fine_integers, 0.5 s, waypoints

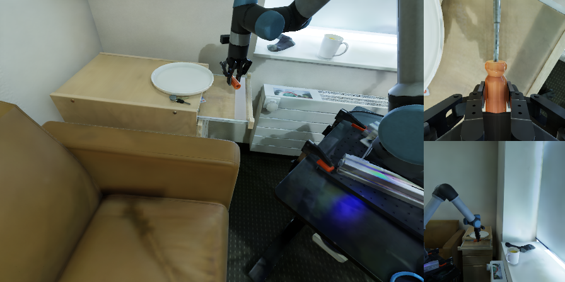R 603 -3 24, 0 0 -100, -42 -91 0, 27. Camera 121 629 469, 47 -51 -72, -69 -72 6
60321,-275,2448,-30633,6783,14,2705

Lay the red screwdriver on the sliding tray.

60323,342,1935,-30609,6828,43,0
